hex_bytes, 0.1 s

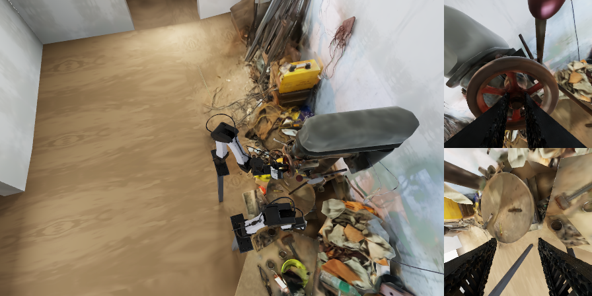R 431 1432 315, 35 82 45, -17 53 -83, 68. L 369 1140 523, 99 -4 9, 10 65 -75, 25. Camera 1599, 0 87 50, 100 0 0

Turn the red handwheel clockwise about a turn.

81978078F8477D583F4788058037FD7FD7F6979FFF
